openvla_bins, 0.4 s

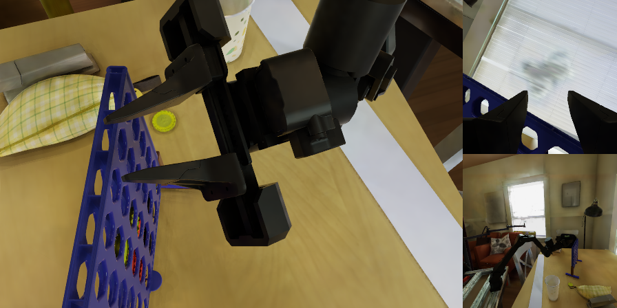R -67 -6 299, -82 25 -51, -30 -95 3, 36. Camera 532, 0 -46 -89

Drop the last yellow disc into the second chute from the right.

136 122 124 138 147 113 107
